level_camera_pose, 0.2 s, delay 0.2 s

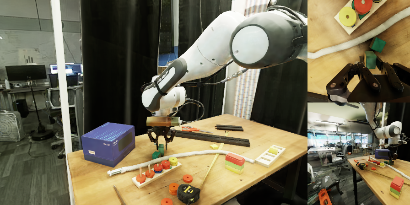R 29 412 771, 2 100 -2, -100 2 7, 35. Camera 448, -1 24 97, 100 3 0
R507603443502600498400502507035

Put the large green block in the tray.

R507604443499600500400499505035
